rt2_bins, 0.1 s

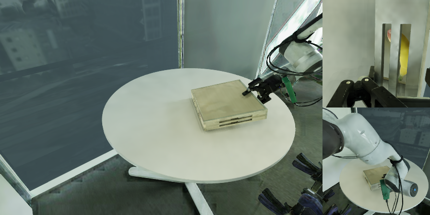R 601 -241 68, 40 73 -56, 30 47 83, 78. Camera 206 536 570, 69 -46 -56, -58 -81 -5

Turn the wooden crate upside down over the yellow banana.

0 128 128 126 128 128 128 18
